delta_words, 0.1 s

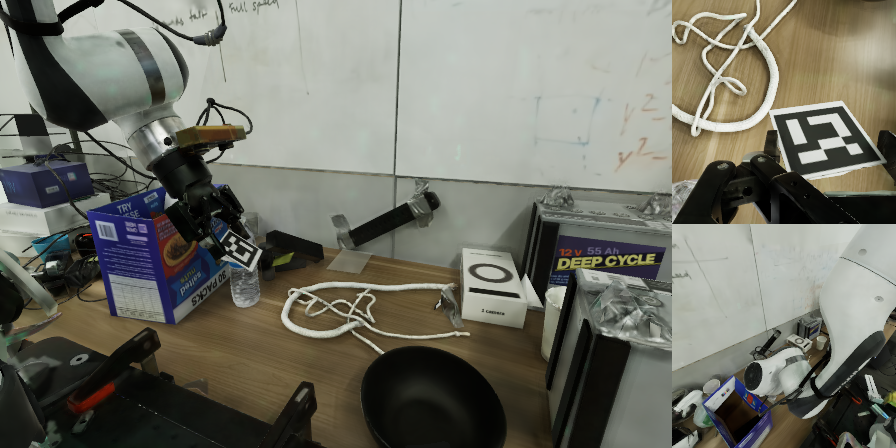R -177 221 508, 51 85 -16, -23 -5 -97, 71. Camera 416, -1 34 94, 100 3 0

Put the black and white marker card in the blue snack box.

R left 43 up 49 away 37 tipleft 4 close 40
